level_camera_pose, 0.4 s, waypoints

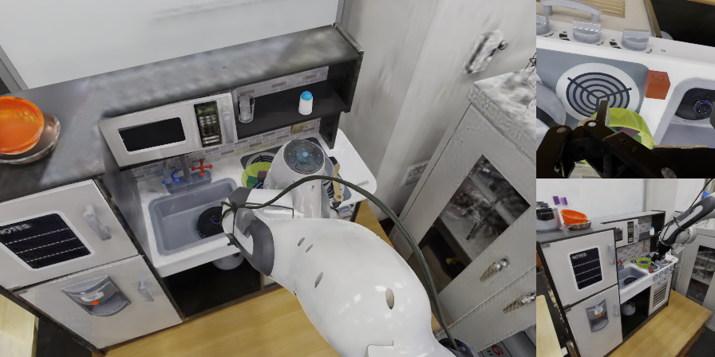R 1 786 504, -17 94 29, -87 0 -50, 90. Camera 867, -1 79 61, 100 1 0
R500696376483594529413500450090

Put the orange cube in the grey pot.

R496711380485594530410499456050
